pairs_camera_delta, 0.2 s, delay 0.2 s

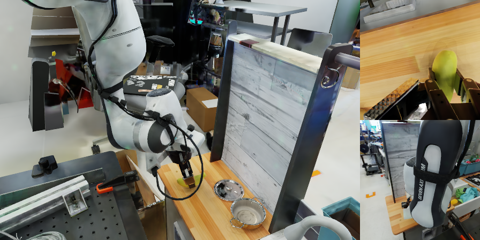R 35 205 880, 27 82 51, -17 -48 86, 24. Camera 639, 0 -87 -50

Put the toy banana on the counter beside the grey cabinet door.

position x=+0 y=+2 z=+2 rotation rx=+0.8 ry=+0.2 rz=+0.1 grip=-24
